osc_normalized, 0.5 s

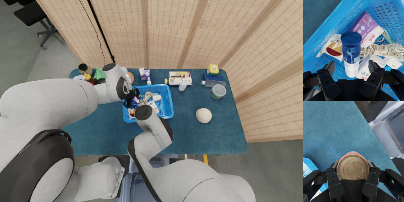R 227 -26 136, -10 -18 -98, -88 48 0, 53. L 421 127 125, -15 -26 -95, 86 -51 0, 70. Camera 134 -1 871, 38 2 -92, 6 -100 1

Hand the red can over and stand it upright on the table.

[0.003, 0.005, -0.096, -0.013, 0.008, 0.000, -0.25, -0.037, -0.061, -0.222, -0.017, 0.014, -0.014, -0.65]
